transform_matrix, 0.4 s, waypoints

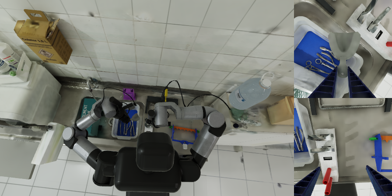R 259 -68 300, 8 -1 -100, -10 -100 0, 92. L 303 139 245, -4 -41 -91, -81 -53 27, 22. Camera 53 12 1326, 37 0 -93, 2 -100 1
right matrix: 0.992 -0.096 0.077 0.259 -0.095 -0.995 -0.008 -0.068 0.077 0.000 -0.997 0.300; gripper: 0.092
left matrix: 0.591 -0.806 -0.035 0.303 -0.743 -0.528 -0.411 0.139 0.313 0.269 -0.911 0.245; gripper: 0.022

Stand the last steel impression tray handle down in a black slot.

right matrix: 0.993 -0.092 0.073 0.260 -0.091 -0.996 -0.011 -0.068 0.074 0.004 -0.997 0.299
left matrix: 0.318 -0.945 -0.072 0.293 -0.789 -0.221 -0.573 0.129 0.526 0.239 -0.816 0.285; gripper: 0.000
